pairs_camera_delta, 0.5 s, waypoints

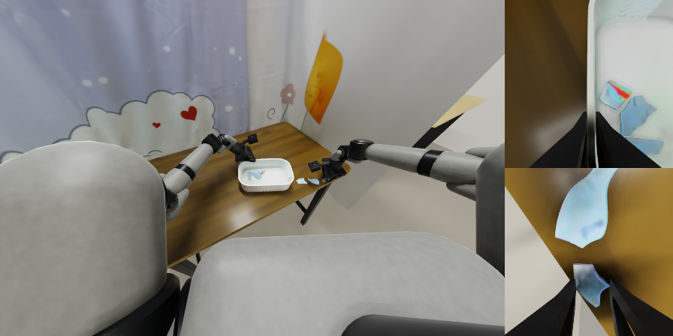R 362 52 687, 2 70 72, -4 -72 70, 29. L 5 -41 709, 72 46 53, 4 72 -69, 7. Base. Camera 549, -1 -69 -72

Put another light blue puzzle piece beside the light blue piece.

R: position x=+0 y=+1 z=-1 grip=+13 | L: position x=-1 y=+1 z=+0 rotation rx=+0.2 ry=+0.3 rz=+0.4 grip=+21 | base forward=+0 left=+0 turn_left=+0.0
